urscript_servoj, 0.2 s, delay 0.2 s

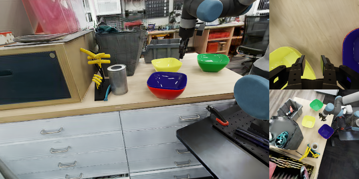R joints -193 -89 124 -138 -92 130, 498 14 181, 22 -9 -97, -58 79 -21, 30. Camera -99 562 397, 81 -32 -48, -40 -91 -8
servoj([-3.3660, -1.5606, 2.1602, -2.4042, -1.6075, 2.2668])
rq_move(165)

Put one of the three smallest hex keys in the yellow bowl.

servoj([-3.1272, -1.4809, 2.0245, -2.3262, -1.5570, 2.5793])
rq_move(170)
